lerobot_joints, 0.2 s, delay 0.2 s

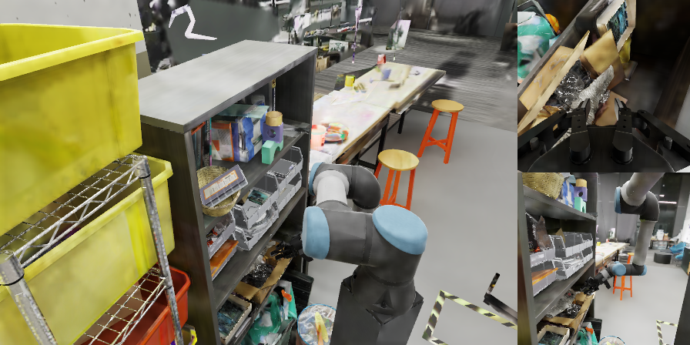R joints -219 17 61 -152 -35 144, 634 -84 -503, 39 74 -55, 0 60 80, 40. Camera -353 534 721, 74 -39 -54, -47 -88 0
{"j1.pos": -219.2, "j2.pos": 16.8, "j3.pos": 61.4, "j4.pos": -151.7, "j5.pos": -35.3, "j6.pos": 144.0, "grip.pos": 48}

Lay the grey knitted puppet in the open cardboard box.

{"done": true}
